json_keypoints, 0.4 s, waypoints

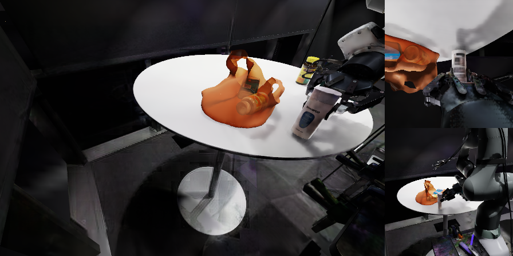R 383 119 81, 3 88 -47, -100 4 0, 43. Camera 289 524 253, 64 -44 -62, -54 -84 4
{"arm": {"points": [378.8, 13.1, 137.1, 414.4, 117.8, 80.9, 351.2, 120.1, 80.8]}}

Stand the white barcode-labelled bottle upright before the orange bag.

{"arm": {"points": [382.1, 12.6, 122.0, 399.5, 118.4, 66.1, 369.8, 119.4, 66.7]}}
